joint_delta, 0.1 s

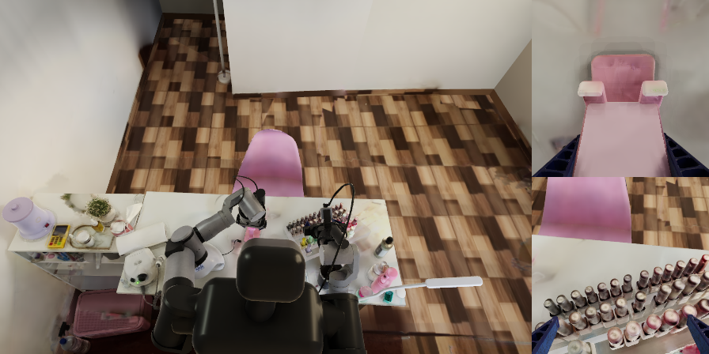R joints -10 -8 -7 -138 -15 87 -93, 435 -227 190, 79 11 -61, 14 -99 0, 103. L joints -66 25 -47 -75 51 91 44, 446 60 78, 17 -1 -99, -13 -99 -1, 64. Camera -166 -20 1392, 56 2 -83, 4 -100 0

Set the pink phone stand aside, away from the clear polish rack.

L484510513477512527491480
